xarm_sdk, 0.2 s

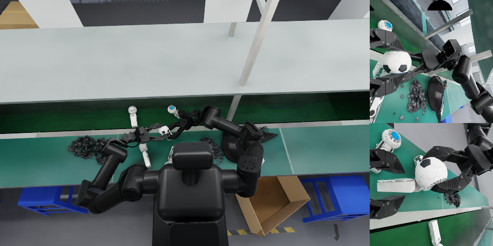R 379 125 114, -29 78 -56, 96 22 -19, 53. L 368 147 196, 42 -82 -39, -90 -33 -28, 52. Camera -144 21 1290, 46 -1 -89, -2 -100 -1
right.set_servo_cartesian([378.8, 124.5, 113.5, -161.6, -53.9, 87.9])
right.set_gripper_position(419)
left.set_servo_cartesian([368.4, 146.6, 196.4, -143.7, -61.4, -102.9])
left.set_gripper_position(412)

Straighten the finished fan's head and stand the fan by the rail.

right.set_servo_cartesian([377.1, 129.8, 109.4, -161.5, -54.0, 87.8])
right.set_gripper_position(81)
left.set_servo_cartesian([368.5, 146.6, 196.4, -143.6, -61.4, -103.1])
left.set_gripper_position(87)
